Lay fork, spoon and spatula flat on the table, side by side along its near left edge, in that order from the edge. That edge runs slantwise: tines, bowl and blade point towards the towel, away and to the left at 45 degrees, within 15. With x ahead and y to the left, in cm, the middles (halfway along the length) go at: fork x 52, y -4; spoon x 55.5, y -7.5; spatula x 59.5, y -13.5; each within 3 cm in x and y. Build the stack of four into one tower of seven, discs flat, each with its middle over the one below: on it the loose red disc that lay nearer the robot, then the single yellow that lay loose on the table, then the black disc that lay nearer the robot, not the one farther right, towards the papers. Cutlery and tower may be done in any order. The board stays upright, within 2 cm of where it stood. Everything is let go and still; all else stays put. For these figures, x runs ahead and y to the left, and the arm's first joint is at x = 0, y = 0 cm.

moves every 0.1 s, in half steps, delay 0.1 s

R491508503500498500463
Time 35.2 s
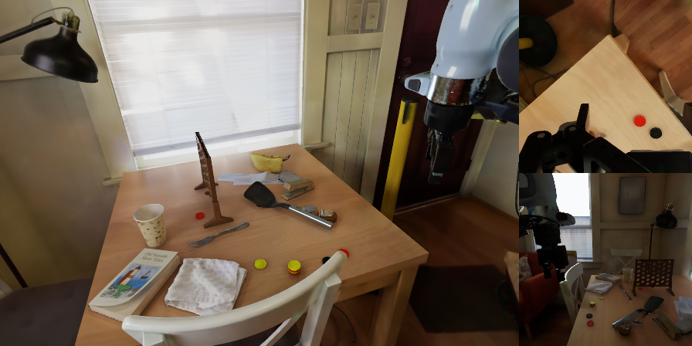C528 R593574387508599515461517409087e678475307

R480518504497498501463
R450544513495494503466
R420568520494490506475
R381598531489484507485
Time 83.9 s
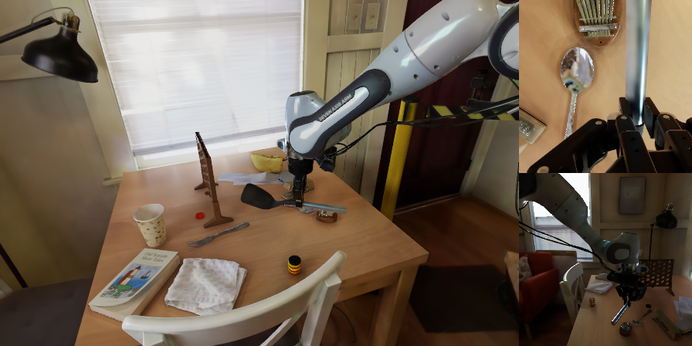C528 R530626432500600501484501401018e606502362

R581500392500416500490
R567516416500432500490
R556532438500446500490
R538544462499466502490
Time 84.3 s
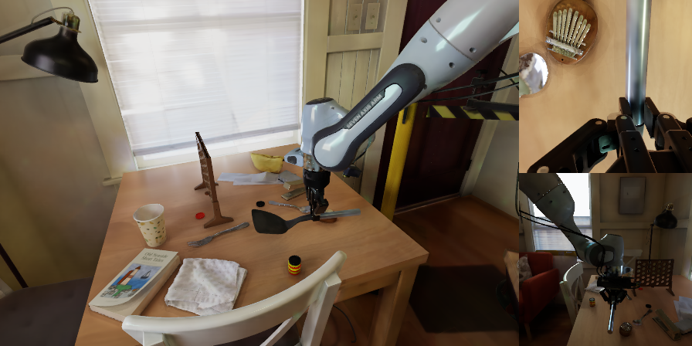C528 R538628419500600500520500402018e612494359

R525550481499480502490
R514544494501492503490
R507540504
R500532506
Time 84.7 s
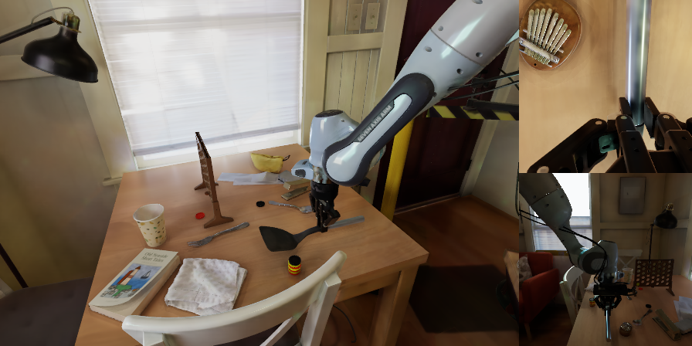C528 R542634415499600500532500405018e613494359

R499526508
R499518510
R499510510
R499508510
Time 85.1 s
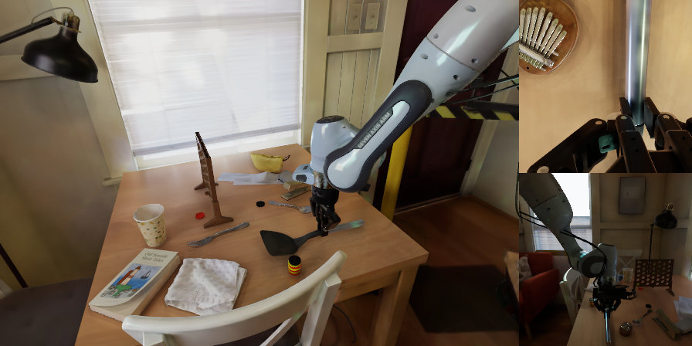C528 R542637414499600500532500405018e612495360

R499506510
R499506510
R499506510
R498506508
R496504505
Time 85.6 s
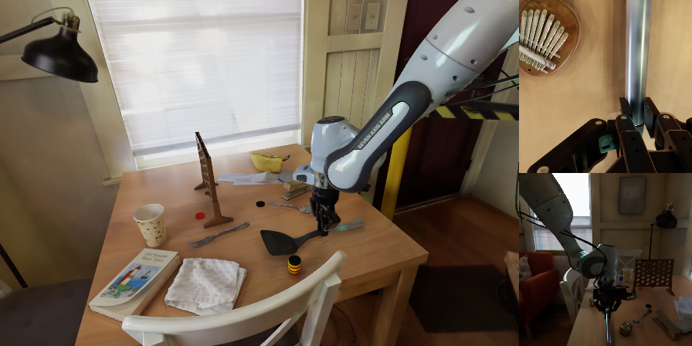C528 R542638415499600500532501405018e612496360

R496502505
R494500504
R496498505
hold
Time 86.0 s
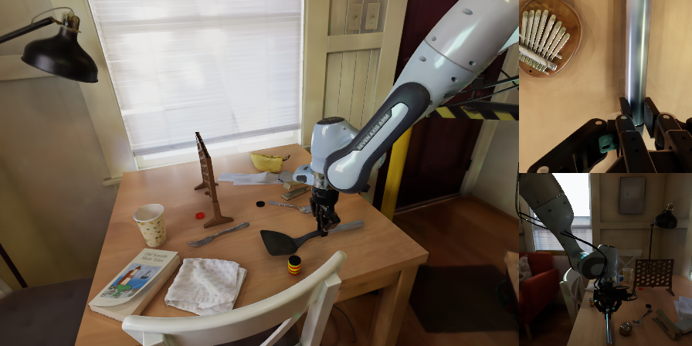C528 R542638416498600500532501405018e612496361

hold
hold
hold
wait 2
R501500496499500497515
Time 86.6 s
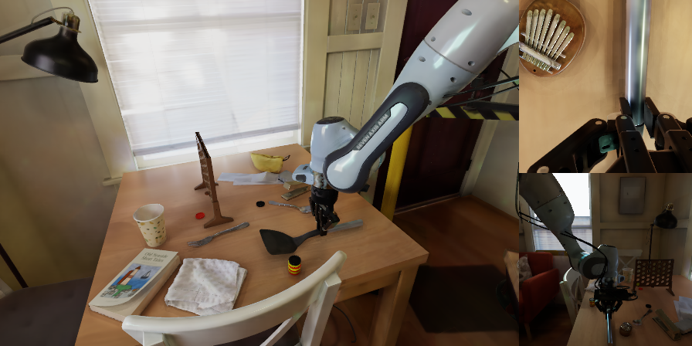C528 R542638416498600501532501405018e611496361

R501500496499500497515
R501500496499500497515
R501500496499500497507
hold
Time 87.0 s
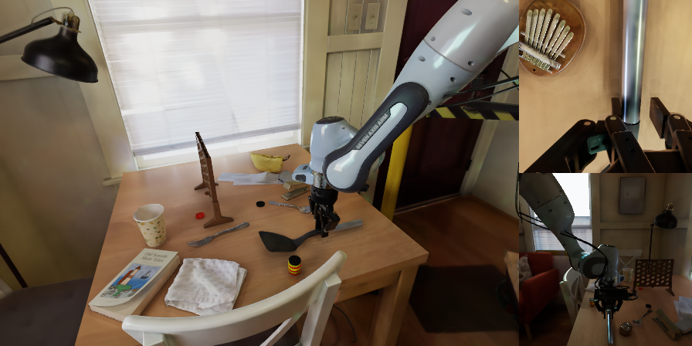C528 R542638416499600500532501405033e611496361

hold
hold
hold
hold
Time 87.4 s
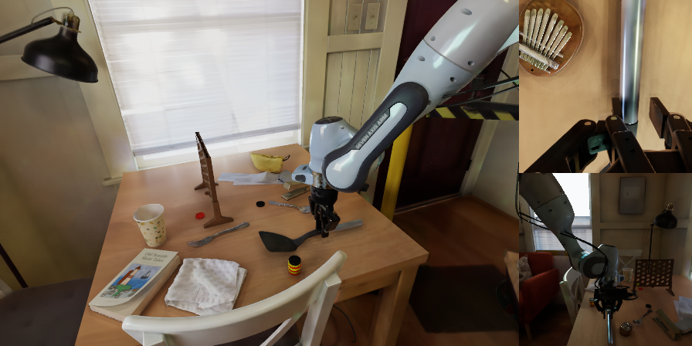C528 R542638416499600500532500405033e611496360

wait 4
R500490500
R500480500
R495454509500504500500
R494432517500510500500
R485428541502522501500
R480434563501534503500
